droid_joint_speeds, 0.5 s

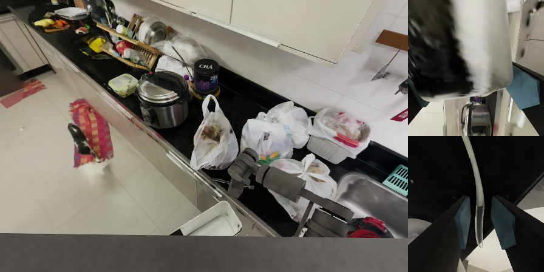R joints 136 -108 26 34 30 -68 -22, 453 -139 235, 14 4 -99, -95 30 -12, 25. L joints -48 -97 116 -85 64 -44 63, 205 64 370, 54 -84 0, 1 0 -100, 73. Torso joints 208. Base. Camera 70 -1 1016, 64 -1 -77, 1 -100 1

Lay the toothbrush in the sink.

[0.04, 0.05, -0.22, 0.00, 0.20, 0.08, 0.04, 0.70, 0.00, 0.00, 0.00, 0.00, 0.00, 0.00, 0.00, 0.25, 0.000, 0.000, 0.000, 0.000]
